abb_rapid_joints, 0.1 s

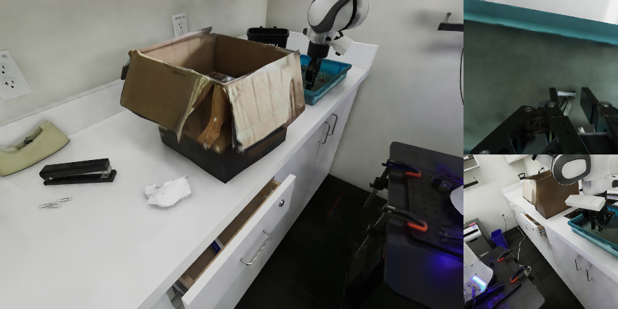R joints -14 26 -19 -111 13 136 -38, 532 -328 33, 0 0 -100, 6 100 0, 31. Camera 398 623 439, 35 -68 -64, -89 -45 -1
MoveAbsJ [-14.2,26.0,-18.7,-110.7,12.6,135.6,-38.2], vmax, fine, tool0;
g_MoveTo 30.8;

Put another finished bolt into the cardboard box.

MoveAbsJ [-14.3,26.4,-18.6,-111.2,12.9,136.4,-38.5], vmax, fine, tool0;
g_MoveTo 30.7;
